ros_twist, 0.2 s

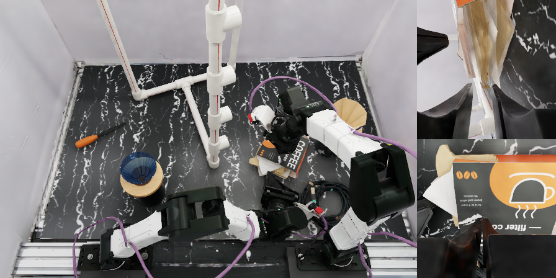R 309 -178 88, 18 33 -93, 89 -45 1, 0. L 229 -151 43, 94 -25 -25, -24 8 -97, 23. Camera -171 20 976, 50 2 -86, 1 -100 -2

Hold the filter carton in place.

right_twist: {linear: {x: 0.000, y: 0.000, z: 0.000}, angular: {x: 0.00, y: 0.00, z: 0.00}}
right_gripper: {position: 0.000}
left_twist: {linear: {x: 0.019, y: -0.003, z: -0.002}, angular: {x: 0.01, y: -0.01, z: 0.00}}
left_gripper: {position: 0.024}
